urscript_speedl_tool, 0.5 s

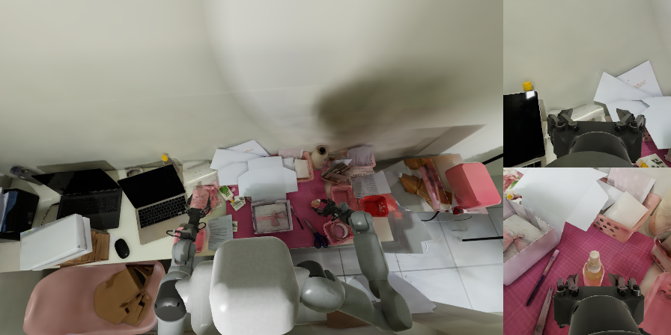R 349 1302 313, -43 79 44, 72 0 70, 63. L -277 1152 324, 10 25 96, 100 -1 -10, 89. Camera 1364, -1 92 38, 100 1 0

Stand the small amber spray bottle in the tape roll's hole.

speedl(in_tool([-0.002, 0.000, 0.001, 0.00, 0.01, 0.01]), a=5) # right
rq_move(170) # right
speedl(in_tool([0.000, 0.000, 0.000, 0.00, 0.00, 0.00]), a=5) # left
rq_move(0) # left
